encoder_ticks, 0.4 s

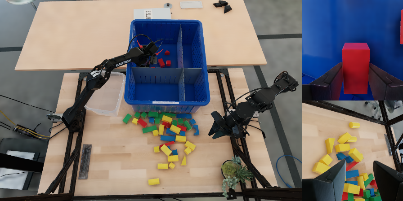R joints 32 34 37 -38 1 -58, -122 -253 226, -43 70 -57, 21 69 69, 30. L joints 40 145 125 -45 -22 46, 426 54 60, 54 -7 -84, -84 0 -54, 29. Camera -334 20 1026, 44 0 -90, -2 -100 -1
2415,2432,2472,1617,2061,1393,30,2503,3695,3474,1532,1796,2575,29

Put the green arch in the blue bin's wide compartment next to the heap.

2415,2432,2472,1617,2061,1393,31,2503,3699,3483,1522,1799,2580,40
